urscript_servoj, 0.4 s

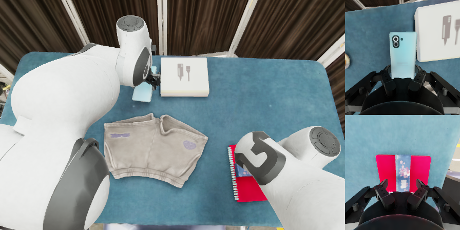R joints -104 -14 101 -156 36 155 -1, 389 -315 79, 1 0 -100, -98 -19 -1, 85. L joints -19 34 11 -104 -9 137 -49, 641 144 86, 0 -1 -100, 0 -100 1, 70. Camera 221 0 857, 38 2 -93, 12 -99 2
servoj([-1.8148, -0.2508, 1.7706, -2.7155, 0.6230, 2.6985, -0.0124]) # right
rq_move(0) # right
servoj([-0.3338, 0.5868, 0.1899, -1.8218, -0.1646, 2.3995, -0.8469]) # left
rq_move(45) # left

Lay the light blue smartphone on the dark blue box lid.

servoj([-1.2631, -0.3350, 1.2684, -2.6788, 0.6788, 2.4420, 0.0433]) # right
servoj([-0.3384, 0.3390, 0.0730, -2.1626, -0.1707, 2.5764, -0.5087]) # left
rq_move(102) # left
